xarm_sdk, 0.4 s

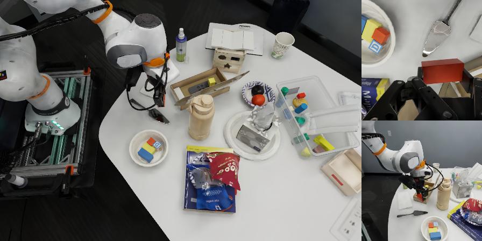R 423 -4 151, 3 -8 -100, 14 99 -8, 58. Camera 468 -508 918, 3 46 -88, 100 -6 0
arm.set_servo_cartesian([423.2, -3.6, 151.1, -175.6, 2.3, 172.1])
arm.set_gripper_position(568)

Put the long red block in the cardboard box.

arm.set_servo_cartesian([466.1, 42.3, 152.5, -176.5, -1.2, 179.9])
arm.set_gripper_position(327)
